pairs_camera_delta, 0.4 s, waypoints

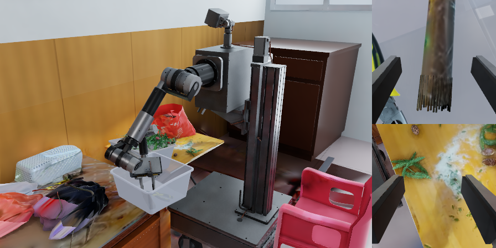R 100 -84 2194, -49 87 3, -48 -30 83, 41. L -181 324 1574, 15 96 -25, -86 0 -50, 51. Camera 896, 0 -94 -34

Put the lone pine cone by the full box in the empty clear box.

R: position x=+0 y=+2 z=-2 rotation rx=-0.3 ry=-0.1 rz=+0.0 grip=+1 | L: position x=-2 y=-14 z=+1 rotation rx=-0.2 ry=-0.7 rz=-0.5 grip=-1
